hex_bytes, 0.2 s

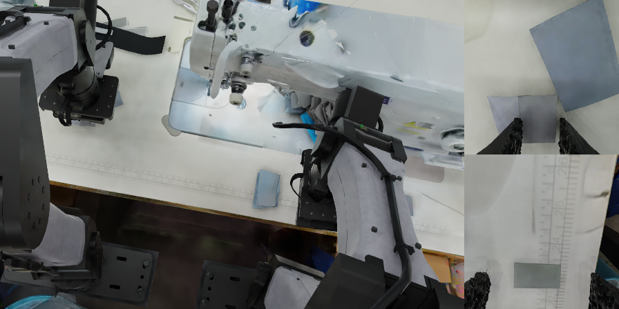R 216 683 135, 14 99 -3, -14 -1 -99, 71. L -151 694 267, -4 100 1, 99 4 -10, 28. Camera 708, 11 95 28, 99 -12 0

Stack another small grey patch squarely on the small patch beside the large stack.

8A58057808897F562C3E78047FF8027F7812809C04
